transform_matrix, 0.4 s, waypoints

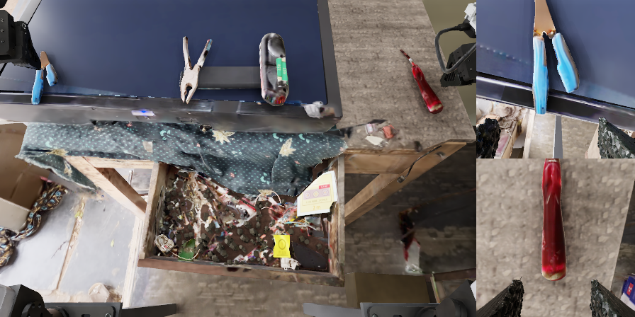R 455 -446 99, 30 -3 -95, 12 -99 6, 48. L 401 383 196, 30 8 -95, 17 -99 -3, 68. Camera 49 5 557, 44 0 -90, 0 -100 0
right matrix: 0.948 0.118 0.296 0.455 0.131 -0.991 -0.026 -0.446 0.291 0.064 -0.955 0.099; gripper: 0.048
left matrix: 0.940 0.168 0.296 0.401 0.151 -0.985 0.078 0.383 0.305 -0.029 -0.952 0.196; gripper: 0.068

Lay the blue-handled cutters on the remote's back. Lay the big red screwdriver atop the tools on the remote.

right matrix: 0.943 0.154 0.295 0.463 0.157 -0.988 0.016 -0.444 0.294 0.032 -0.955 0.083
left matrix: 0.947 0.157 0.281 0.405 0.146 -0.988 0.058 0.383 0.286 -0.013 -0.958 0.183
